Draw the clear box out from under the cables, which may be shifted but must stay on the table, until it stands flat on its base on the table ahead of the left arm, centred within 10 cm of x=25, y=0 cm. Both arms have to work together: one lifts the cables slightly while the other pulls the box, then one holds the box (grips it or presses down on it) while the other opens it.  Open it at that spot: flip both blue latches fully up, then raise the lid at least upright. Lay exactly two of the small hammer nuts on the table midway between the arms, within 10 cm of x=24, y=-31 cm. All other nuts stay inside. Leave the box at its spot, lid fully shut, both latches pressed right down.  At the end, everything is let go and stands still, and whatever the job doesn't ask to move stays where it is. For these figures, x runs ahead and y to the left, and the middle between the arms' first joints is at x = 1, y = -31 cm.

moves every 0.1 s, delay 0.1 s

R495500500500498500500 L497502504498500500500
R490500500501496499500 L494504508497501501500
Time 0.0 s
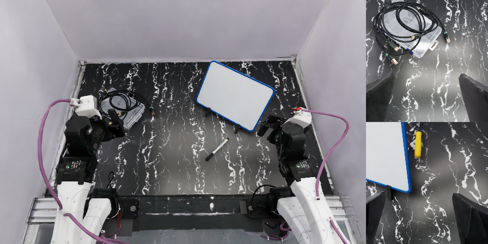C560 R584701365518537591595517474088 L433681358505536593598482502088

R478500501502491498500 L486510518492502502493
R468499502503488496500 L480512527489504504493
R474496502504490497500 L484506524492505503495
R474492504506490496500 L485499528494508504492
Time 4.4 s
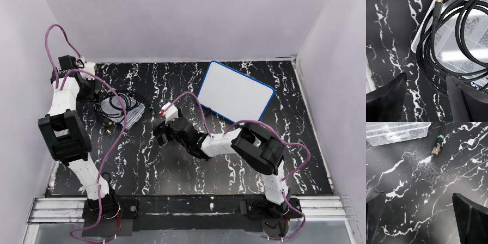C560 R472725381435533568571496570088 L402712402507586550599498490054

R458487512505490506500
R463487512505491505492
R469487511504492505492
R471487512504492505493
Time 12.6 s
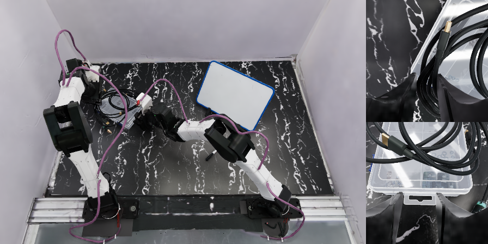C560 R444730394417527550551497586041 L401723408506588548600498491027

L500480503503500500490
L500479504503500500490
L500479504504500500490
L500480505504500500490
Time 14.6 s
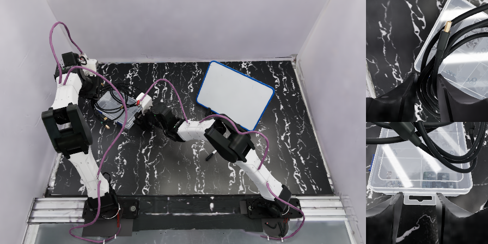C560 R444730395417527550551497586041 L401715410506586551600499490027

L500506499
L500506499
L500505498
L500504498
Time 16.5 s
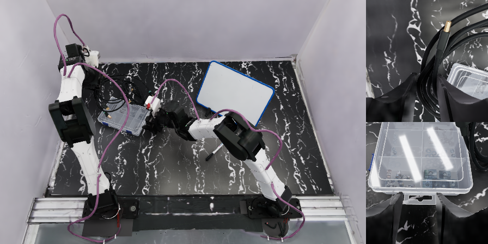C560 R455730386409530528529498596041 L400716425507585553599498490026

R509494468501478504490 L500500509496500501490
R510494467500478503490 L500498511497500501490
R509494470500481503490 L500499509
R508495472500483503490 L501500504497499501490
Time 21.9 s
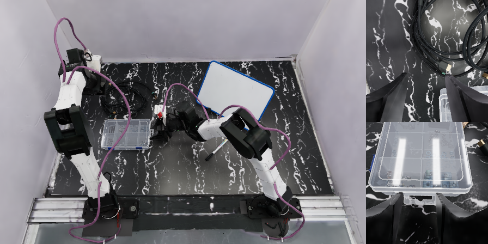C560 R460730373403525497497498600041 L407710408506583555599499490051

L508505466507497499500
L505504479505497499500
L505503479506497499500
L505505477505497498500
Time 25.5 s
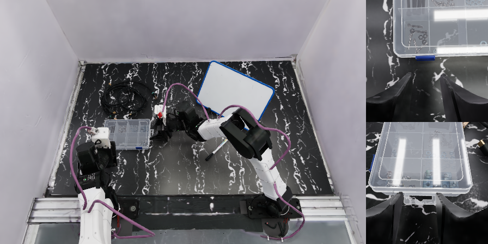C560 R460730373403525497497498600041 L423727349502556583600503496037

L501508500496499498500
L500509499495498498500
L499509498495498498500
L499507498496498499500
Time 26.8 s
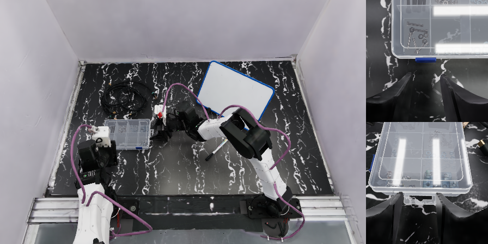C560 R460730373403525497497498600041 L423730350502560580600500497037

L499502511
L499500511503500500500
L500499511503500500500
L499499511
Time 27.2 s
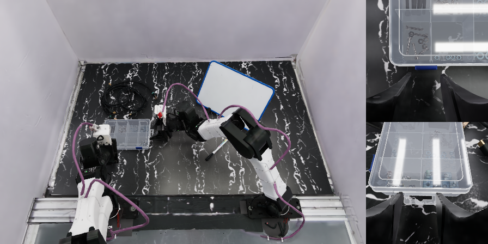C560 R460730373403525497497498600041 L423732353502560580600500498037

L500498508
L500498506
L500497504
L500496503
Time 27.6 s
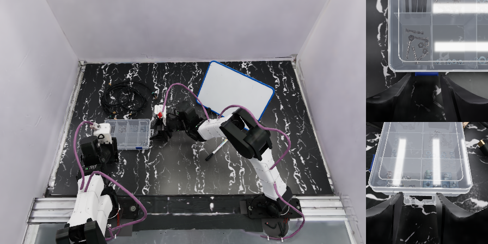C560 R460730373403525497497498600041 L423732354502560580600500498037

L501497502
L501498501
L501498501
hold
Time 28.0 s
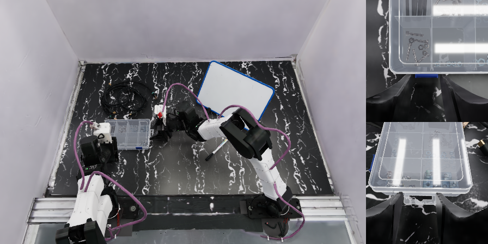C560 R460730373403525497497498600041 L423732355502560580600500498037

hold
hold
L500499500500500500495
L500499500500500500495
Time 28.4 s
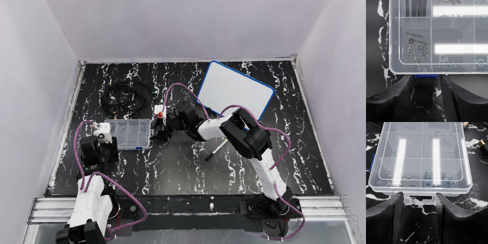C560 R460730373403525497497498600041 L423732355502559580600500498037

L500500500500500500490
L500500500500500500490
L500500500500500500490
L500500500500500500490
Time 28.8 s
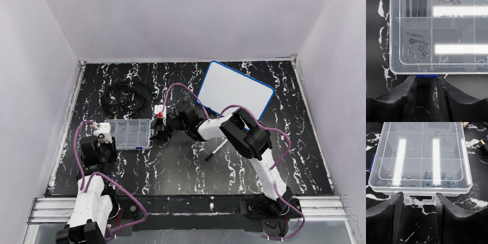C560 R460730373403525497497498600041 L423732355502559580600500498026

L500500500500501500495
L500500500500501500495
L500500500498501500495
L501500500496501500505
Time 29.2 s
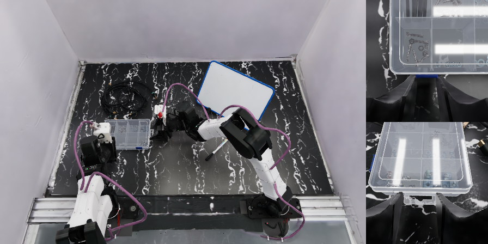C560 R460730373403525497497498600041 L423732355502559580600500498026

L501500499491501500500
L500498499486501500500
L500498498479501500500
L500498497476501500500
L500498495473501500500
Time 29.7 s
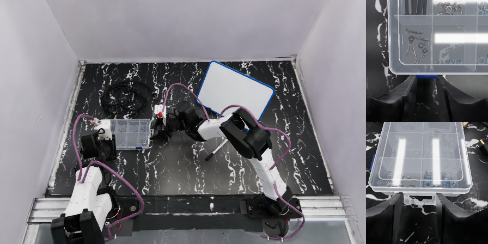C560 R460730373403525498497498600041 L423732355502570572600499498026

L500499493472501500500
L500498492471500500500
L500498491471500500500
L500498491471500500500
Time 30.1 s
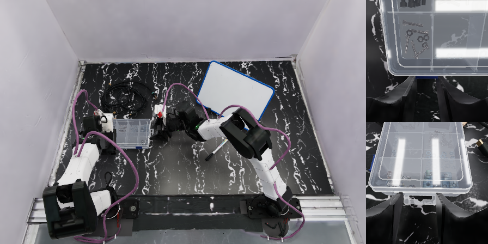C560 R460730373403525498497498600041 L423732355503587550600498497026

L500497491471500500500
L500497491471500500500
L500496491471500500500
L500496491471500500500
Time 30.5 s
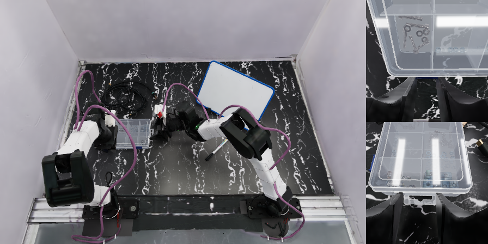C560 R460730373403525498497498600041 L423731354504597523600497497026

L499495491471499500500
L499495491473499501500
L499495492476500501500
L499496493482500501500
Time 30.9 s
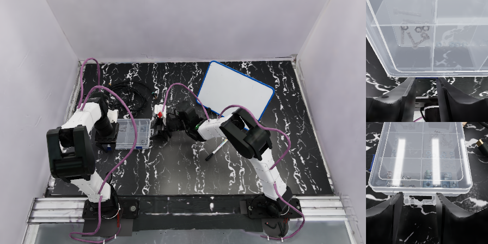C560 R460730373403525498497498600041 L423730353504600497600496498026

L499496493486500501500
L500496494491500501500
L500497494493500501500
L500497494495500500500
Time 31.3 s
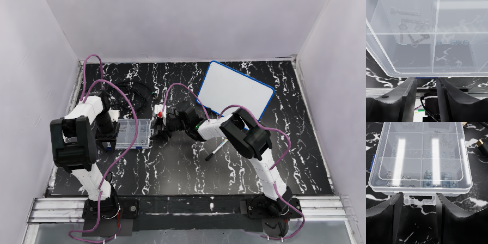C560 R460730373403525498497498600041 L423730353504599487600495498026

L500497495495499500500
L500497494495500500500
L500497495495500500500
L500497495497500500500
L500497496
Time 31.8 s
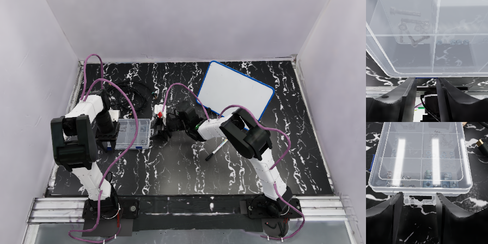C560 R460730373403525498497498600041 L423730353504599484600495499026

L500498496
L500498496
L500498496
L500498497
L500498497
L500498497
L500498497
L500498498
L500498498
L500499498
L500499498
L499499499
L500499498
L500499499
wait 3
L500499499500500500514
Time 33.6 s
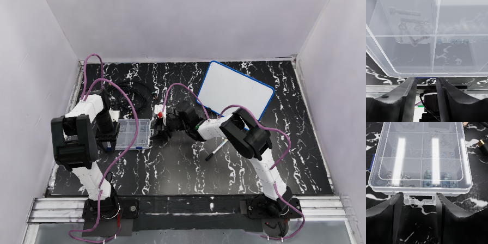C560 R460730373403525497497498600041 L423730352504598483600495499026

L500499499499500500512
L499499500500500500510
L499502504
L499503506
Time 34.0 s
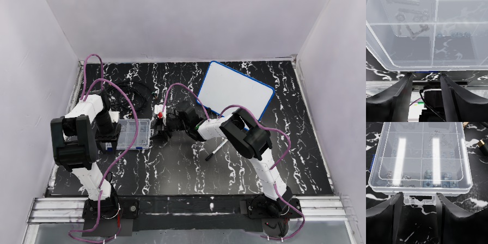C560 R460730373403525497497498600041 L423729350504598481600495499038

L499503506
L499503506504499501500
L499503505506500501500
L500503503511500501500
L500502498515500500500
L501502495520500500500
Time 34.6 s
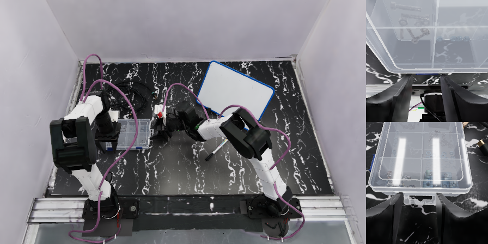C560 R460730373403525497497498600041 L423729351504599487600496499038

L501501496524500500500
L501503499527500500500
L501504502529499499500
L501505506529499498500
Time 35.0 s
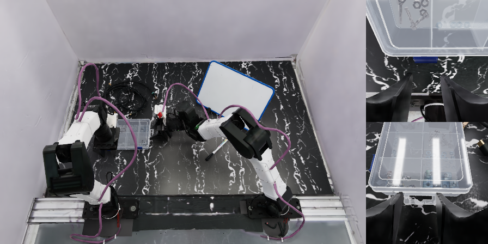C560 R460730373403525497497498600041 L423728347501600508600499497038

L501505510530500498500
L501504514530500498500
L501503515530501498500
L501502515531501498500
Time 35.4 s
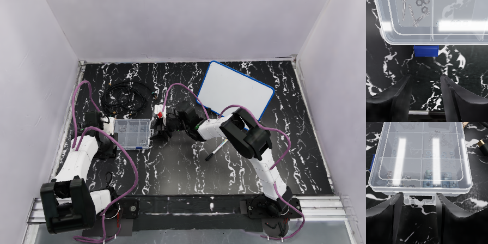C560 R460730373403525497497498600041 L423729345501594535600500498038

L501501515531501498500
L502501515531501498500
L502499516531502499500
L502498516529502499500
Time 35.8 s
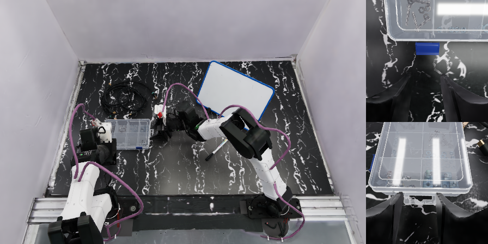C560 R460730373403525497497498600041 L423731345500580559600501499038

L502497515527502499500
L502496514521503498500
L502496513516503498500
L503496512510503498500
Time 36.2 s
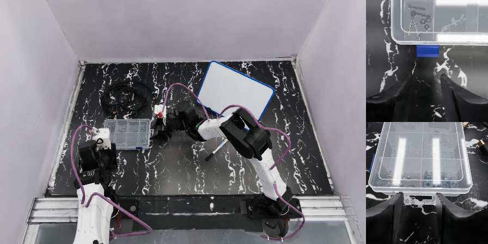C560 R460730373403525497497498600041 L422730346499563578600502499038

L503498510506503499500
L503499508504503499500
L503499508504502499500
L503499508504502499500
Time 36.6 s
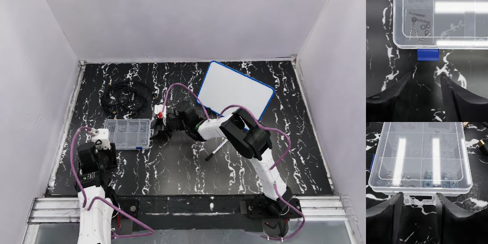C560 R460730373403525497497498600041 L422730347500561579600501499038

L502499507503502499500
L501499505
L501499504
hold
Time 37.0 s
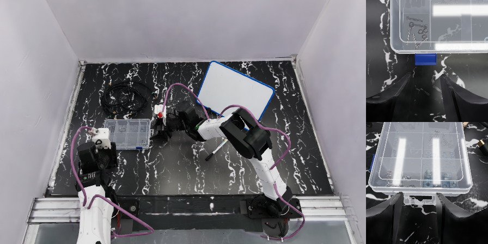C560 R460730373403525497497498600041 L423730349502559581600501497038

hold
hold
L500501498
L500501498
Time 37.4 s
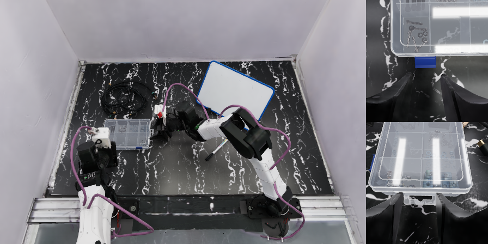C560 R460730373403525497497498600041 L423730349502558581600501497038

L500501498
L500501498
L500501498
L500501498
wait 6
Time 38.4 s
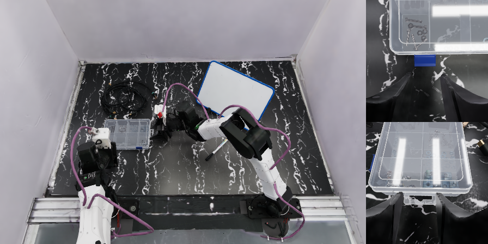C560 R460730373403525497497498600041 L423730349503559581600500497038

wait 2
L499500504
L499501508
L499500508
L498499511
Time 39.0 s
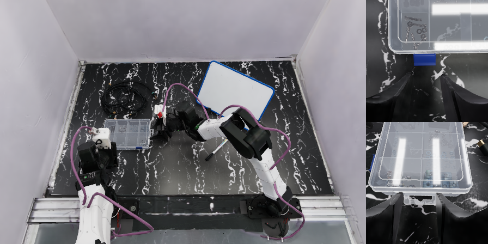C560 R460730373403525497497498600041 L423732349503561579600499497038

L497496514504499501500
L497495516504499501500
L498496514504499501500
L498495514504499501500
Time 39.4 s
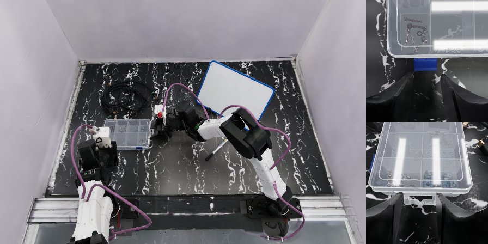C560 R460730373403525497497498600041 L423733350504562578600499496038

L498492515505499502500
L497492514505499502500
L498492512505498501500
L497491510505498501500
